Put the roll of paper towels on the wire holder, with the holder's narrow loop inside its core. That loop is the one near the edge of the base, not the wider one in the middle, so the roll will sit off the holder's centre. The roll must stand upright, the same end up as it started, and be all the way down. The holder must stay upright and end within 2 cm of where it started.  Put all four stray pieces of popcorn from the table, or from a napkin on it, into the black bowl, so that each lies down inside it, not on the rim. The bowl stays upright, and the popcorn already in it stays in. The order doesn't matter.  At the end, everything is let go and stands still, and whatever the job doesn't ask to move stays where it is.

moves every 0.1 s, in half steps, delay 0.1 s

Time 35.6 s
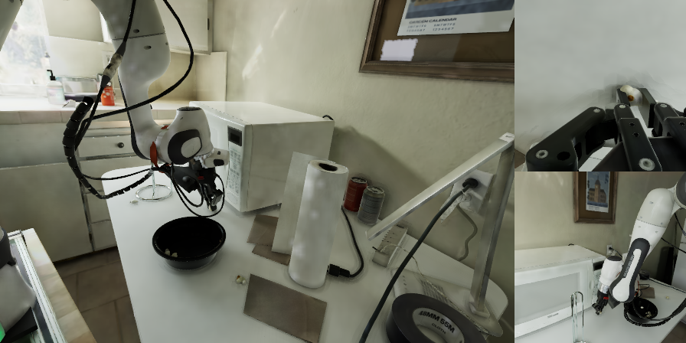C521 R469615443517597517429500570017e420464376

R500502496
R500502496
R500502496
R500502496
R498498496
R498494496
R496478492
R491460488
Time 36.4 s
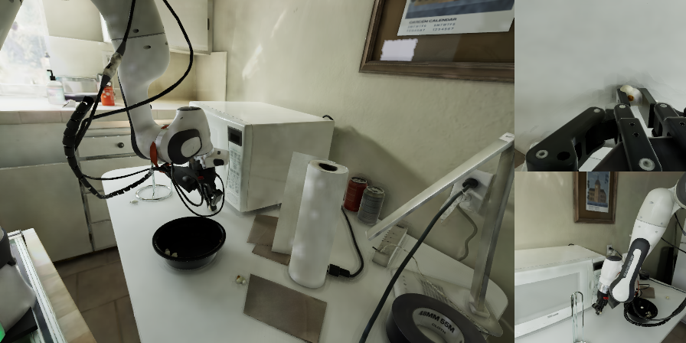C521 R469615443517597516429501570017e419463376

R488428463498500502490
R485396439496500502490
R488390415496498502490
R487394399
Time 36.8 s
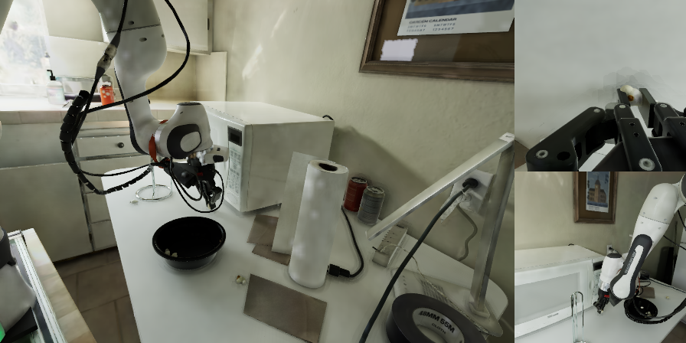C521 R468610440516598513429502571017e418460373

R485410397498494500490
R486430391500492502490
R486442391500490502490
R491452394500490502490
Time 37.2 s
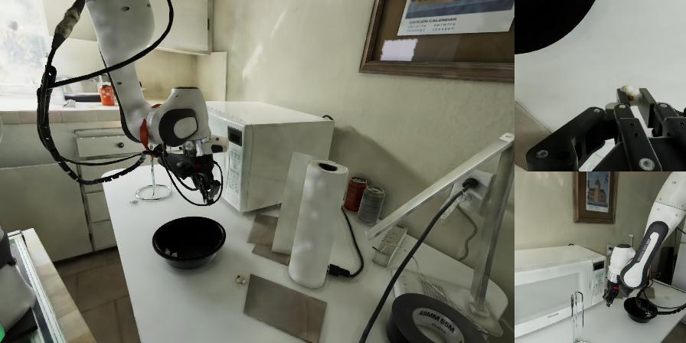C521 R468601427515598511428503570017e415451361

R494458392500492502490
R498462390500492504490
R499466394502492504490
R501478396500494506490
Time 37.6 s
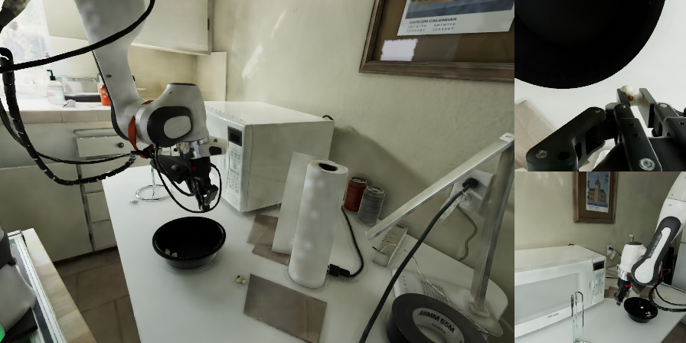C521 R468599412513599509426504567017e414447353

R501490398500496506490
R499498408500496506490
R502520424500496506490
R507540440500496506490
